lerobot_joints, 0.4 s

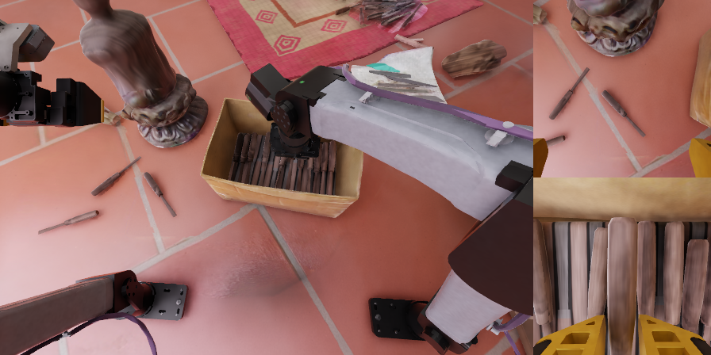R joints 44 116 98 -60 16 48, 345 -29 111, 34 -5 -94, -10 -99 2, 17. L joints 12 78 97 -83 6 10, 278 346 301, 45 -1 -89, 2 -100 2, 93. Camera 57 1 559, 42 6 -90, 6 -100 -4
{"right_j1.pos": 43.6, "right_j2.pos": 116.1, "right_j3.pos": 97.9, "right_j4.pos": -59.5, "right_j5.pos": 15.5, "right_j6.pos": 47.7, "right_grip.pos": 18, "left_j1.pos": 12.4, "left_j2.pos": 77.9, "left_j3.pos": 96.9, "left_j4.pos": -82.9, "left_j5.pos": 6.1, "left_j6.pos": 10.1, "left_grip.pos": 100}

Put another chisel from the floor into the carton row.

{"right_j1.pos": 43.5, "right_j2.pos": 116.4, "right_j3.pos": 94.5, "right_j4.pos": -55.8, "right_j5.pos": 15.4, "right_j6.pos": 47.5, "right_grip.pos": 0, "left_j1.pos": 12.4, "left_j2.pos": 77.9, "left_j3.pos": 96.9, "left_j4.pos": -82.9, "left_j5.pos": 6.1, "left_j6.pos": 10.1, "left_grip.pos": 100}
